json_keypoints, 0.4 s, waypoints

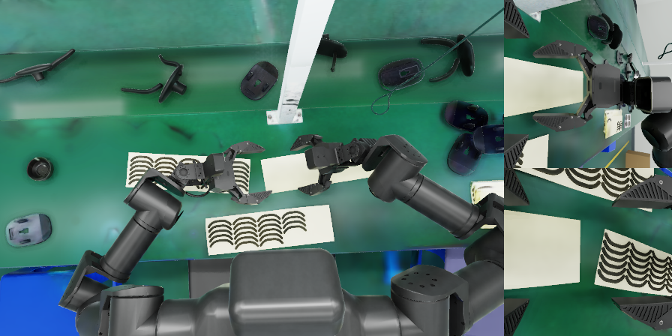R 330 -94 18, -7 57 -82, 99 13 0, 107. L 321 -28 90, 12 -92 -37, -99 -13 0, 108. Camera 158 34 1113, 17 -1 -99, -4 -100 0
{"right": {"points": [338.7, -162.3, 116.6, 267.0, -102.5, 17.9, 393.3, -86.2, 18.2]}, "left": {"points": [307.0, 82.8, 133.8, 257.9, -35.9, 89.3, 384.7, -19.6, 89.8]}}

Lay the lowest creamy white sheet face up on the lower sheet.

{"right": {"points": [337.5, -162.5, 112.3, 265.6, -102.1, 14.1, 392.3, -85.7, 14.5]}, "left": {"points": [306.8, 82.8, 133.7, 257.8, -35.9, 89.1, 384.5, -19.7, 89.6]}}
